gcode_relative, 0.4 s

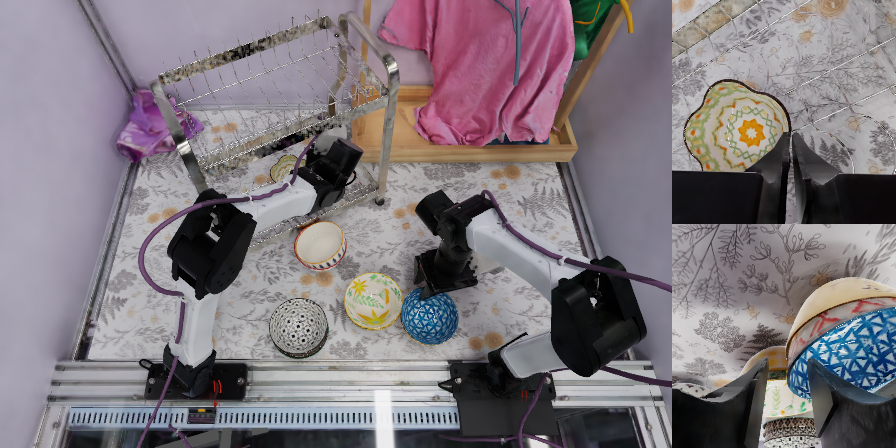R 173 -157 82, -7 2 -100, -97 -25 6, 34. L 459 81 102, 83 21 -51, 7 -96 -28, 3. Camera -181 12 965, 50 1 -87, 0 -100 -1

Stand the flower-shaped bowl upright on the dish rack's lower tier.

T1 G91 G1 X-0.3 Y-0.1 Z0.9 A0.0 B0.0 C0.0 S0.0
T2 G91 G1 X0.3 Y-0.2 Z0.5 A-0.5 B0.4 C0.0 S22.0
